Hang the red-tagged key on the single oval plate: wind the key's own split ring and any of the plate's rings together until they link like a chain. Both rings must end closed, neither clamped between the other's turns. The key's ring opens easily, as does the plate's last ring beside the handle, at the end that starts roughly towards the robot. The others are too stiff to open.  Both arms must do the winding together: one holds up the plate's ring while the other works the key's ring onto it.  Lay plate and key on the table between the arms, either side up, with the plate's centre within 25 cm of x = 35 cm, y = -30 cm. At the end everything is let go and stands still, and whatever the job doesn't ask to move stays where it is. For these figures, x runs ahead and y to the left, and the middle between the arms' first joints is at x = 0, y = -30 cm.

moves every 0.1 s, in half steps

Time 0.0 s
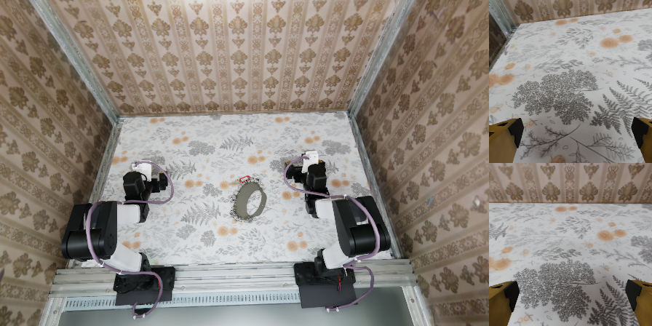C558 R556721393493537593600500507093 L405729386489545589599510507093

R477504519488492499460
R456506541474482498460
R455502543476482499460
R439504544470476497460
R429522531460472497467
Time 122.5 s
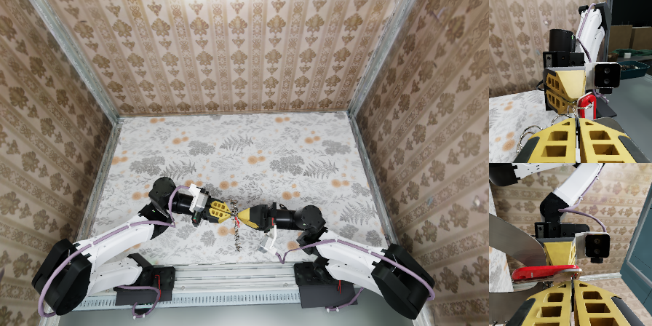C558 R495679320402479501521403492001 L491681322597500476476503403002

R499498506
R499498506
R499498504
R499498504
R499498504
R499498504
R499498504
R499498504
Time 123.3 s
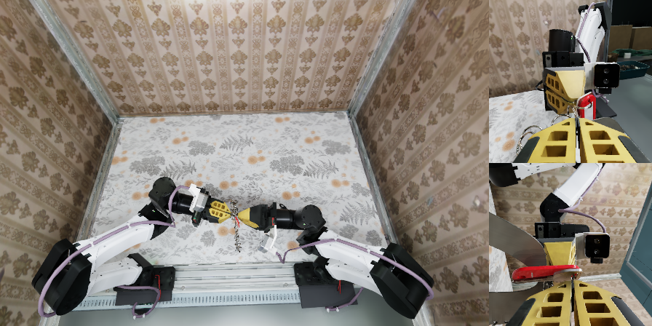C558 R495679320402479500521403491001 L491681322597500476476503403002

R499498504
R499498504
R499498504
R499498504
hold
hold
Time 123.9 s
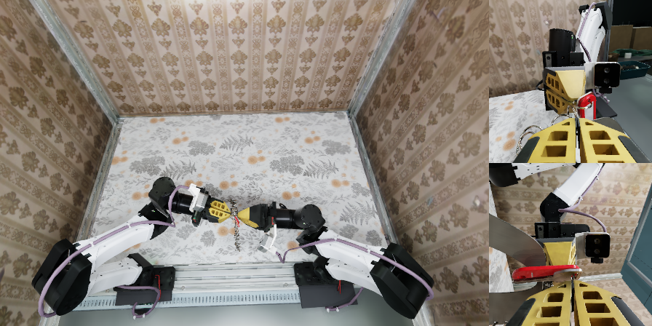C558 R495679321402479500521402492001 L491681322597500477477503403002

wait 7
R502500502
hold
R504500501
R504502501
R506502501
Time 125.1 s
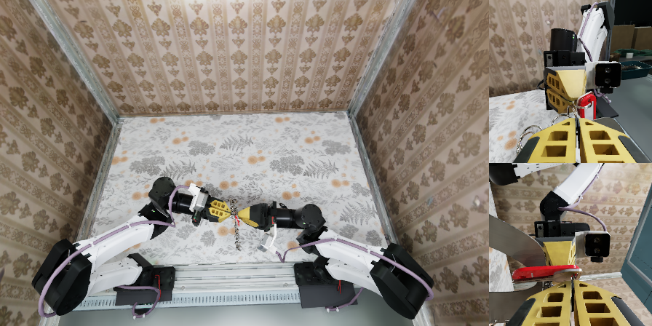C558 R495678321402479501521402492001 L491681322597500478478503403002

R506502499
R505502497
R505502497 L499500496
R505502497 L499500496
R505502497 L499500496
R503502497 L499500496
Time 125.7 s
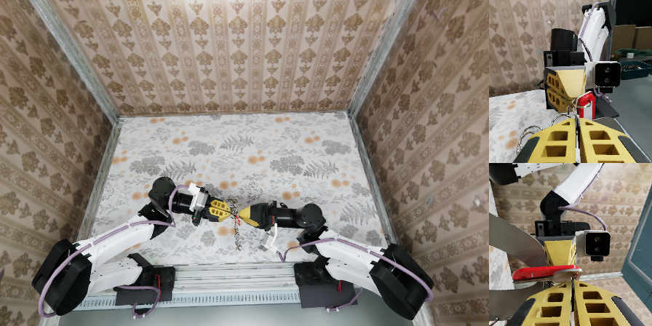C558 R496679322402479501520402492001 L491681323598500478478503402002

R503502497 L499500496
R503502497 L499500496
R503502497 L499500496
hold
hold
hold
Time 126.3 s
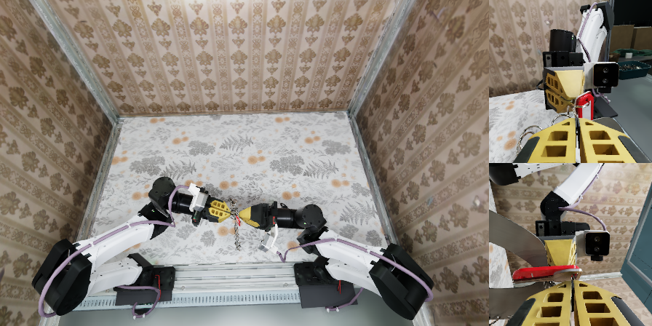C558 R496679321402479501521403492001 L491681322597500477477503403002

hold
hold
hold
hold
hold
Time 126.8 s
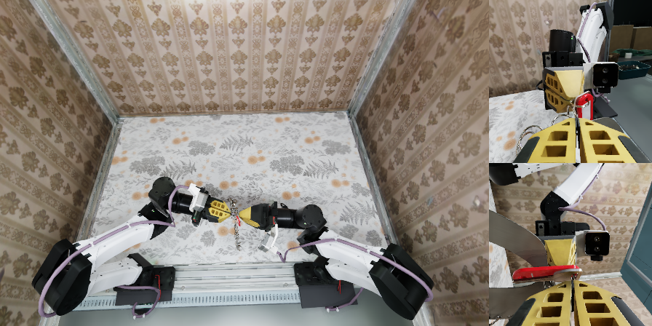C558 R496679321402479501521403492001 L491681322597500477477503403002

hold
hold
hold
hold
hold
hold
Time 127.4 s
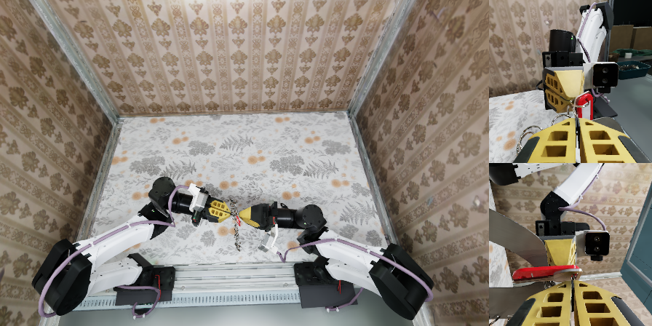C558 R496679321402479501521403492001 L491681322597500477477503403002

hold
hold
hold
hold
hold
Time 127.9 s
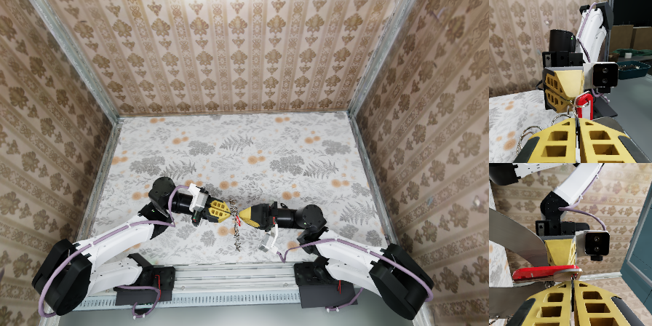C558 R496679321402479501521403492001 L491681322597500477477503403002

hold
hold
hold
hold
hold
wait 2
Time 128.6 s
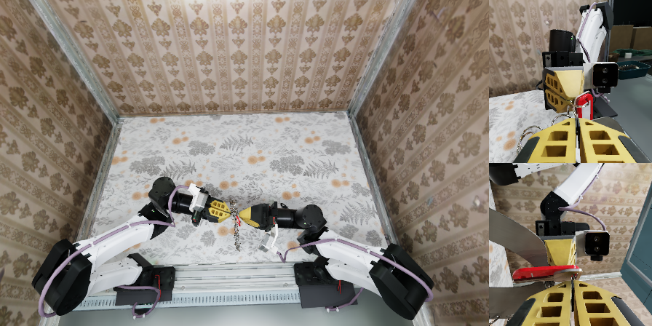C558 R496679321402479501521403492001 L491681322597500477477503403002

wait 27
R500500502
R499500504
R499500506
R499500506
R498498508
R498498510
R498498510
R496498509
R496498507
R496498507
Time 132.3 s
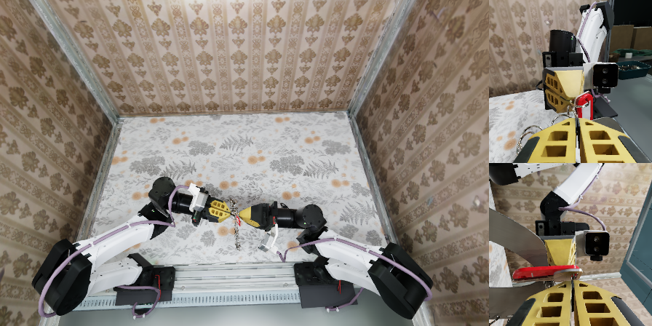C558 R496679321402479500521403492001 L491681322597500477477503403002

R496498507
R496498507
R498498508
R498498508
R499496506
R499496504
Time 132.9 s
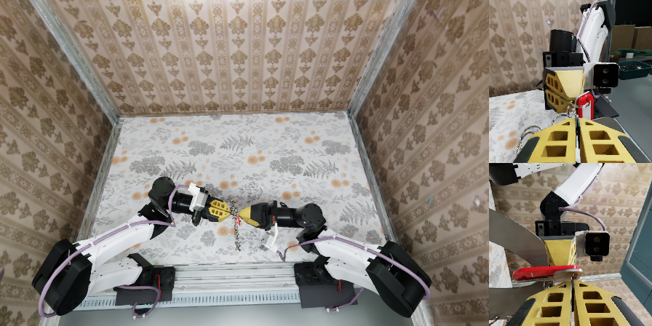C558 R496679322402479500521403492001 L491681323598500478478503402002

R499498504
R499498504
R499500504
R499500504
R499500504
R499500504
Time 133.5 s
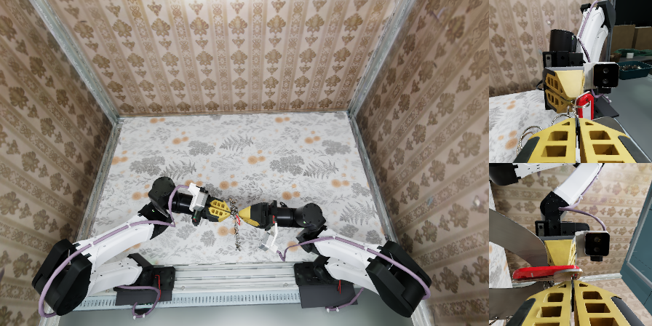C558 R496679322402479500521403492001 L491681323598500478478503402002

hold
R499500504
hold
hold
hold
hold
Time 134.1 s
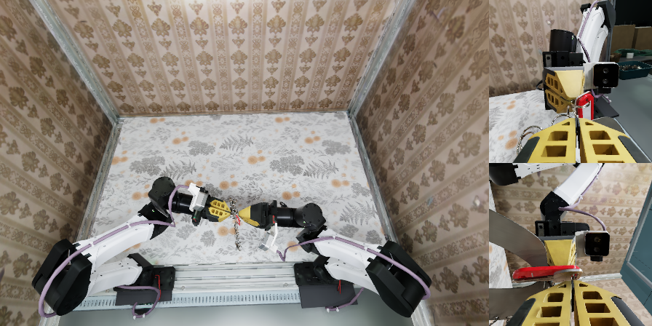C558 R496679322402479500521403492001 L491681323598500478478503402002

hold
hold
hold
hold
hold
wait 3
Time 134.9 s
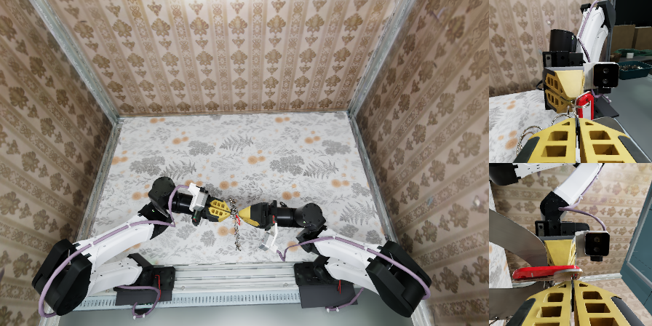C558 R496679322402479500521403492001 L491681323598500478478503402002

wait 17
R499500504
R498502502
hold
hold
hold
hold
hold
hold
hold
hold
R498502502
R498504502
R500504500
R500504498
R502504498
R502504498
R503504497
R502504498
R502504498
R502504498
R500504498
R500504498
